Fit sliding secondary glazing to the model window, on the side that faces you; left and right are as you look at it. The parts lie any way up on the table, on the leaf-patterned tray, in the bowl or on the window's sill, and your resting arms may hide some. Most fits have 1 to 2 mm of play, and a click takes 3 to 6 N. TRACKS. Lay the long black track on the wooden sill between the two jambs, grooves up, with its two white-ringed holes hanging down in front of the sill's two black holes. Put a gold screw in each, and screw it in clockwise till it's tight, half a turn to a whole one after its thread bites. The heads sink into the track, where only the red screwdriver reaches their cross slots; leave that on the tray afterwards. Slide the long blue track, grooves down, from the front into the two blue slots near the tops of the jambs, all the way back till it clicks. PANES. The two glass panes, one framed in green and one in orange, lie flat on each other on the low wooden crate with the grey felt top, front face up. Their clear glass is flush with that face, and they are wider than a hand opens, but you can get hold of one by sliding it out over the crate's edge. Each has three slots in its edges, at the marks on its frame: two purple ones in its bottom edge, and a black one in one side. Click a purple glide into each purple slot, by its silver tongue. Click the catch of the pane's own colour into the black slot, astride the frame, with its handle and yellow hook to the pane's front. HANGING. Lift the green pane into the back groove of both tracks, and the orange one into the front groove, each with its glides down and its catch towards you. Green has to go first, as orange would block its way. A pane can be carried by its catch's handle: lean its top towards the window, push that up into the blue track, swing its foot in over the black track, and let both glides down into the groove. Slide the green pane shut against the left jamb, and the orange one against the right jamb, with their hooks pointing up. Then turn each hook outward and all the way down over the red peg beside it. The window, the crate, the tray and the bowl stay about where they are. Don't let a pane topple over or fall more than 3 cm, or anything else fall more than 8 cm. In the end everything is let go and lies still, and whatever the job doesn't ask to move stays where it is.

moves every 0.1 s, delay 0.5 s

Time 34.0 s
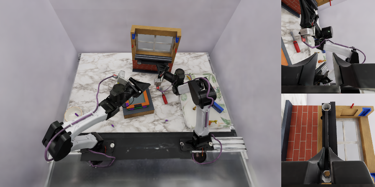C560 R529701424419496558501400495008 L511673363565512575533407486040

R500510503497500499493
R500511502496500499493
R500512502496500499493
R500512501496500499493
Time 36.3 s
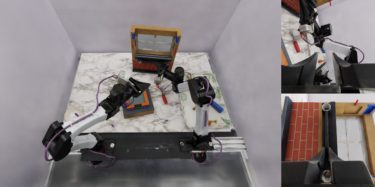C560 R530702428419498558501400497008 L511673363565512575533407486040

R501503506
R501503506
R501503506
R501503506
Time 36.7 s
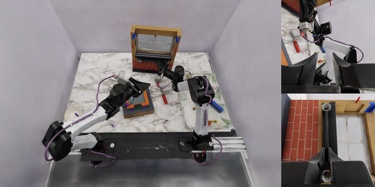C560 R530702430419498558501400496008 L511673363565512575533407486040

R501503504
R501503504
R500503504
R500502503
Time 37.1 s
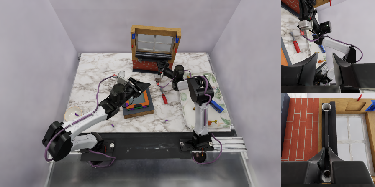C560 R530703432418498558500400497008 L511673363565512575533407486040

R501503503
R501502503
R501502503
R501502503
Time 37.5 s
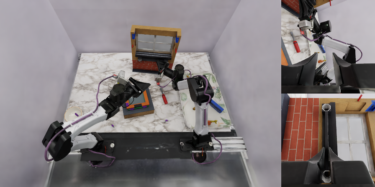C560 R530703433418497557500400496008 L511673363565512575533407486040

R501503503498501500493
R501504503
R502505503497500500493
R502506502497500500493
R502506502497500500493
R502506502497500500493
R502506502497500500493
R502506502497501500493
R502506502497501500493
R502506502497501500493
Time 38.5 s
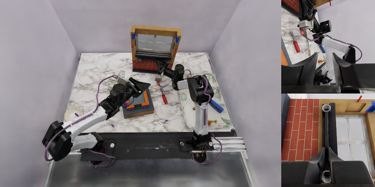C560 R530703433417498556500400496008 L511673363565512575533407486040

R502506502497501500493
R502506502497501500493
R501506501497501500528
R499506500497501500528
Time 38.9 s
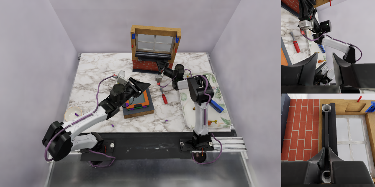C560 R530703433417498555500400496008 L511673363565512575533407486040

R500506500497501500524
R501508500497501500500
R507508496497502500500
R514509493497502500500
R526509484495503501507
R537508476493503502507
R536501472494502502505
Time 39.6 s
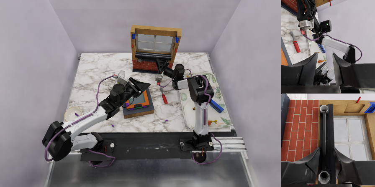C560 R530702433416497555501400496034 L511673363565512575533407486040

R532484470491503506500
R531482470486506509500
R533482470481508511500
R534484470478509512500
R533489471475510512500
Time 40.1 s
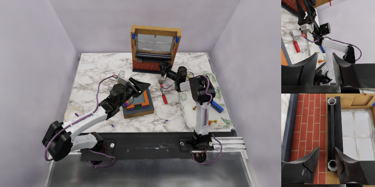C560 R538708430419501558500400502041 L511673363565512575533407486040

R533497470472510512500
R532503469471510513500
R532507468470510513500
R531511468469510513500
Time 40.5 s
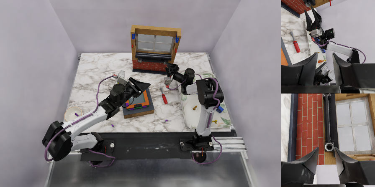C560 R548704423422503563507401513041 L511673363565512575533407486040

R530514469469510514500
R529518471469510514500
R527524472469511515500
R525528474469511515500
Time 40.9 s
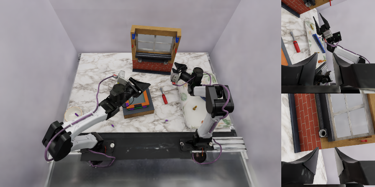C560 R560698418429508570519406530041 L511673363565512575533407486040

R524528477470511516500
R523526481472512516500
R523522485475512516500
R521521490477513516500
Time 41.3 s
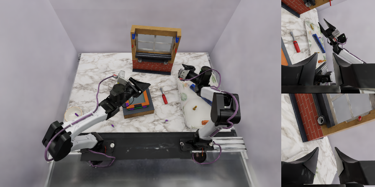C560 R571696413436517575534418547041 L511673363565512575533407486040

R521525492477513516500
R520531495476513517500
R520538496475514517500
R519542496475514517500
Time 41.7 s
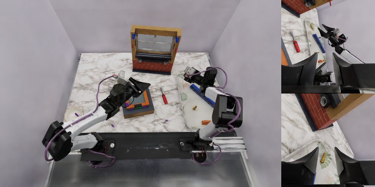C560 R581704409444530577550438560041 L511673363565512575533407486040

R519540496476514517500
R517535497478513516500
R515530497481512515500
R510526495483510513500
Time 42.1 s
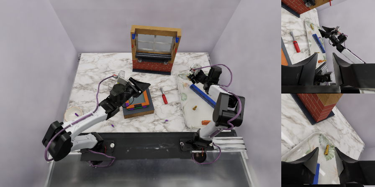C560 R589708409450537579566457562041 L511673363565512575533407486040

R503519494488507510500
R501516494489505508500
R501514494490504507500
R502514495491504507500
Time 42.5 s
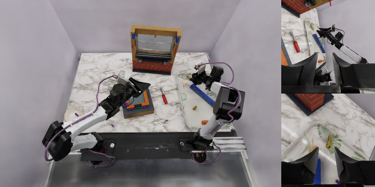C560 R597719411456546577579479558041 L511673363565512575533407486040

R503515494491504507500
R501515493491504507500
R500514494492504506500
R500513495492503506500
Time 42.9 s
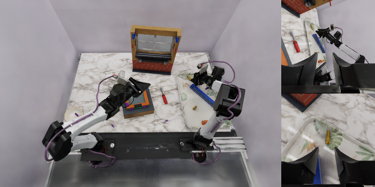C560 R600723411458551575584491553041 L511673363565512575533407486040

R499511494494502505500
R498509494495501504500
R496507493496500504500
R494506494497500503500
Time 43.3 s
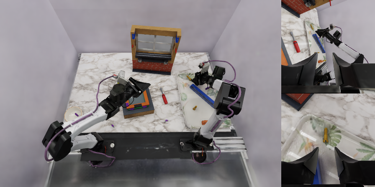C560 R603726412460554574587498549041 L511673363565512575533407486040

R494506494497500503500
R494506494497499503500
R494505494497499502500
R495505495498499502500
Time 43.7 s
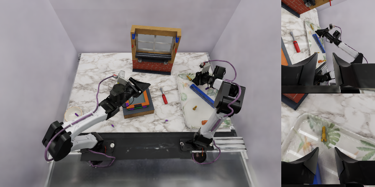C560 R604727412461555573588501547041 L511673363565512575533407486040

R495504496
R496504497
R496503497
R497503497
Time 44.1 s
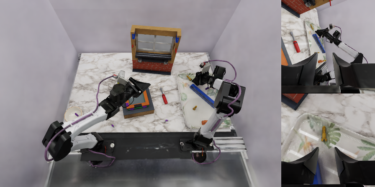C560 R604727412460556573589503546041 L511673363565512575533407486040

R497502498
R498500499
hold
hold
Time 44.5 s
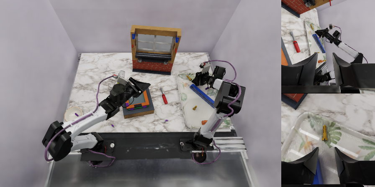C560 R604728411460556572589504546041 L511673363565512575533407486040

hold
R496503507
R493506511
R492508515
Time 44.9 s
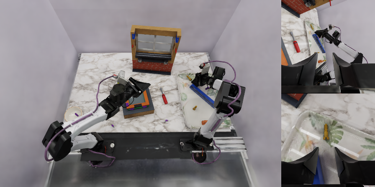C560 R603729410459557572589505546041 L511673363565512575533407486040

R491507516
R493503517
R497499516503502498500
R501496517504502497500
R502496517504503497500
R502498517503502497500
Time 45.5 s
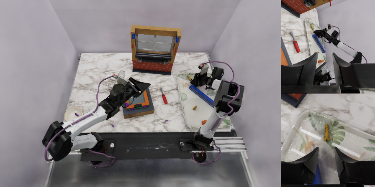C560 R602732411458557571588507547041 L511673363565512575533407486040

R501499517502502497500
R502499515502502497500
R503499511501503497500
R503499508501503497500
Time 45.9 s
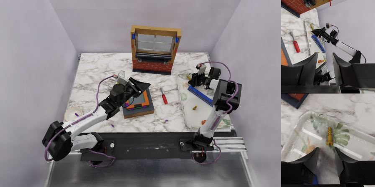C560 R599734413457556571588508547041 L511673363565512575533407486040

R504499507500503497500
R504499507500502497500
R504499507500502497500
R503499506
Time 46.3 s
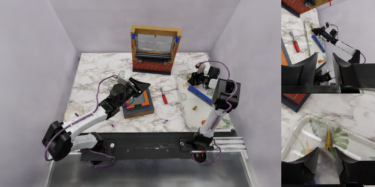C560 R598734415457555572588507548041 L511673363565512575533407486040

R502499504
R502499502
hold
hold
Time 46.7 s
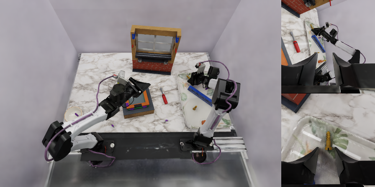C560 R598734416457555572588506547041 L511673363565512575533407486040

hold
hold
R500499499501500501460
R500499499501500501460
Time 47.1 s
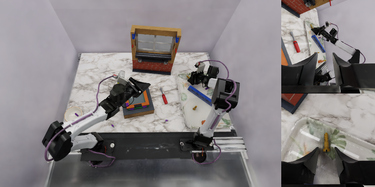C560 R599734417460556573589504546041 L511673363565512575533407486040

R499499499501500501474
R499499499501499501483
R499499500501499501483
R499499499501499500483
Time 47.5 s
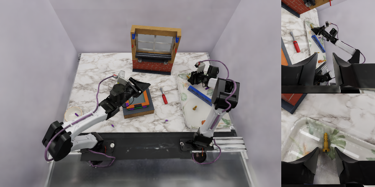C560 R599734418460556573589504546034 L511673363565512575533407486040

hold
hold
hold
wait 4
R500483500
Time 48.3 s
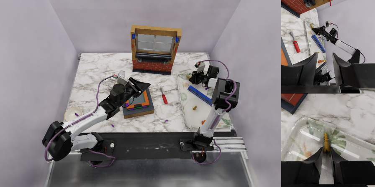C560 R599734417460556572589505546018 L511673363565512575533407486040

R499468499
R488462493
R477456489500501499490
R473458489
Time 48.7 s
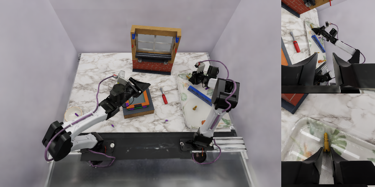C560 R599734417459555573589505546018 L511673363565512575533407486040

R465472484
R464487479496503498490
R464495476495504498490
R477494484496505498490
R476491489499505498490
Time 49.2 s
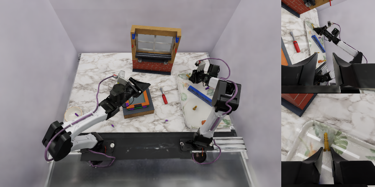C560 R595726416458555572588504547018 L511673363565512575533407486040

R475490493500506498490
R466493490500506498490
R473491495501505498490
R473490502503506498490
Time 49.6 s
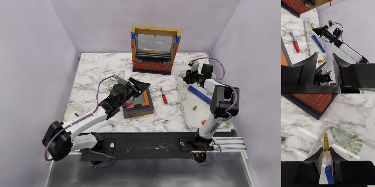C560 R582722409457557570587505550018 L511673363565512575533407486040

R475491507504507499490
R468494508504508499490
R475494507503506499490
R474498511503506499490
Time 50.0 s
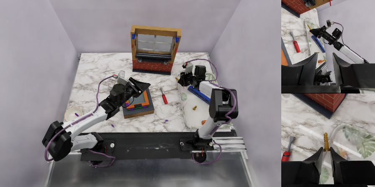C560 R571723405457560568586505550018 L511673363565512575533407486040

R475502515503507499490
R468506519503508499490
R474504517503507500490
R474502520505507500490
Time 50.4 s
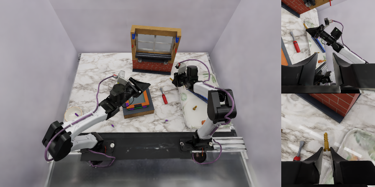C560 R560722404458559569587504550018 L511673363565512575533407486040

R480499522506507501490
R480500524506508500490
R479501522505506500490
R485497518505505500490
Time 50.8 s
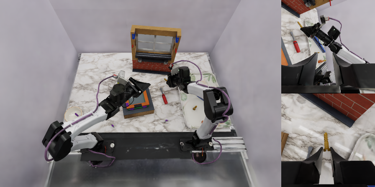C560 R550726404459560569587504549018 L511673363565512575533407486040

R494498517505506501490
R501500516505506501490
R501503515504506500490
R501506512503505500490
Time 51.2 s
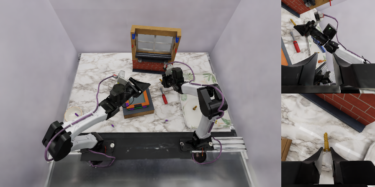C560 R543729406460559570588503548018 L511673363565512575533407486040

R502507510503505500490
R502505510503504500490
R502506509503504500490
R502509507502504499490
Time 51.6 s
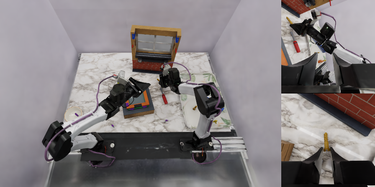C560 R539730408460558571588503548018 L511673363565512575533407486040

R503509505501504499490
R503507505501504499490
R503504504501504499490
R503503505501504499490
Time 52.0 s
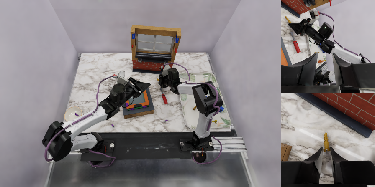C560 R539732409460557572588503547018 L511673363565512575533407486040

R503503504501504499490
R504503504501504499490
R503503503501503499490
R502502502
